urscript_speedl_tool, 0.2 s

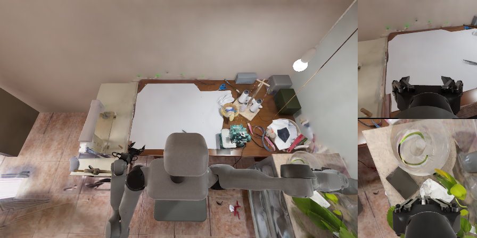R 808 1110 80, 28 96 -5, 91 -28 -29, 9. L -347 1226 426, 25 57 79, 96 -2 -29, 89. Camera 1427, -2 88 47, 100 2 0

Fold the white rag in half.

speedl(in_tool([-0.030, 0.097, -0.060, 0.00, 0.00, 0.00]), a=5) # right
rq_move(255) # right
speedl(in_tool([0.000, 0.000, 0.000, 0.00, 0.00, 0.00]), a=5) # left
rq_move(0) # left
